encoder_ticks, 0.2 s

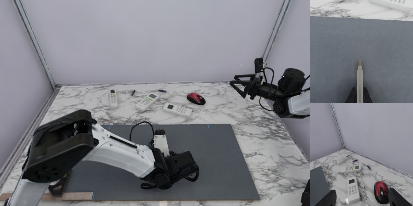R joints -5 108 49 59 -59 12, 453 -301 211, 60 80 1, 79 -59 -19, 68. L joints -75 125 76 -21 -52 -68, 241 8 36, 82 -1 -57, 2 -100 4, 7. Camera -186 36 656, 76 -2 -65, -3 -100 -1
1988,3274,2611,2719,1377,2182,68,1196,3472,2915,1809,1458,1276,7

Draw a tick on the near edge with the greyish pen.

1988,3274,2611,2719,1377,2182,68,1186,3479,2901,1801,1452,1272,0
